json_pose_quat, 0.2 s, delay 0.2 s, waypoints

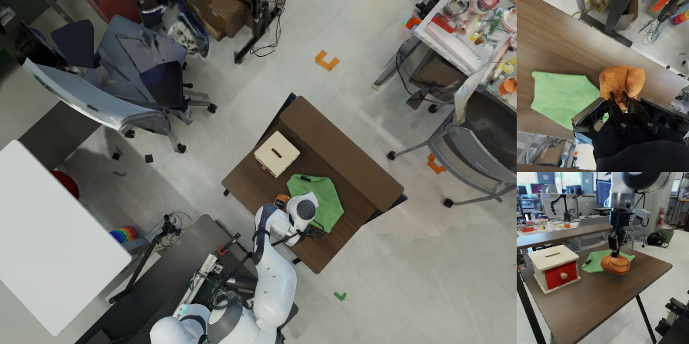R 611 91 111, -5 9 -100, -46 88 10, 24. Camera 511 167 1517, 8 9 -99, 73 -68 0
{"arm": {"position": [0.611, 0.091, 0.111], "rotation": [0.013, 0.239, -0.970, -0.048], "gripper": 0.024}}

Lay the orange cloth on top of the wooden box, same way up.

{"arm": {"position": [0.607, 0.090, 0.116], "gripper": 0.000}}
